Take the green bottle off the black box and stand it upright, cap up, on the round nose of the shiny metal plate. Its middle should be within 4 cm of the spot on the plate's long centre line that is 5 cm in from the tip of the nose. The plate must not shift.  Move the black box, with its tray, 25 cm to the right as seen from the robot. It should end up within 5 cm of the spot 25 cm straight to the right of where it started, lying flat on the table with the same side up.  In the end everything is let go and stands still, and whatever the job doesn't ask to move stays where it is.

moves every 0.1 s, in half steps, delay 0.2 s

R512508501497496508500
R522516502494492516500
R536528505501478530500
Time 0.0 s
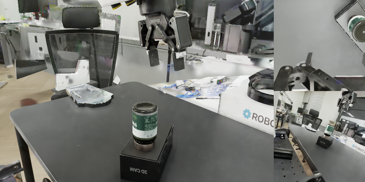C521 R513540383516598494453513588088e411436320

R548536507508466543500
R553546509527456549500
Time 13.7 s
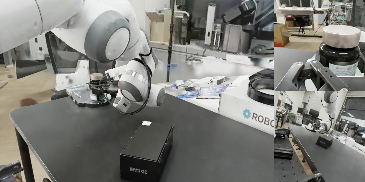C521 R449593519422508562562500578070e468514389

R500506500500500500508
R502504498
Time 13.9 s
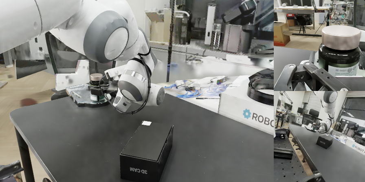C521 R448593519421509561561500579088e467514390

hold
hold
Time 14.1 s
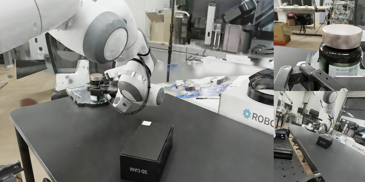C521 R448594519421509561561500579088e467514390

hold
hold
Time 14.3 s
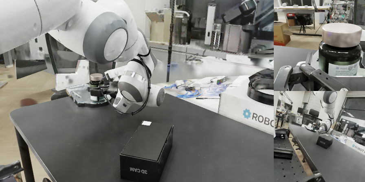C521 R449594519421508561562501579088e467515390

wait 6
R509494491
R520490484
R542476460498500498500
R560464438497498494500
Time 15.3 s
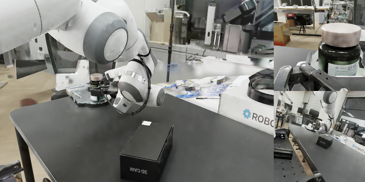C521 R449594519422508562562501579088e467515390

R573450409484496476500
R577438385472494461500
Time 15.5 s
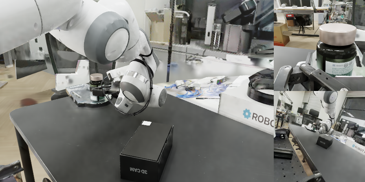C521 R453592518422508562563501578088e469513388

R567432370459492444500
R556428361448492431500
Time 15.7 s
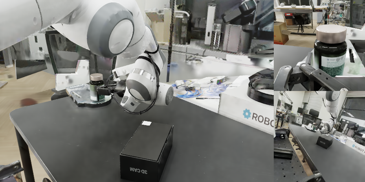C521 R461589512423513562563499578088e471505386

R542430353441494424500
R533432346439496422500
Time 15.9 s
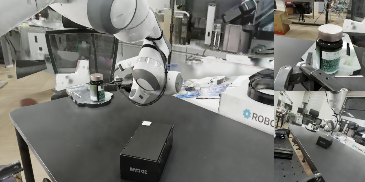C521 R467584505425529559561498579088e469493383

R528440340439496422500
R526446336441498422500
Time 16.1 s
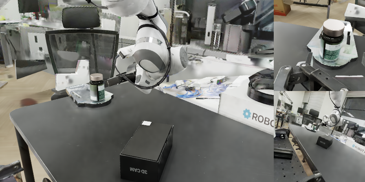C521 R472579497431550552559498581088e464478379

R528454332443498424500
R530458332447498425500
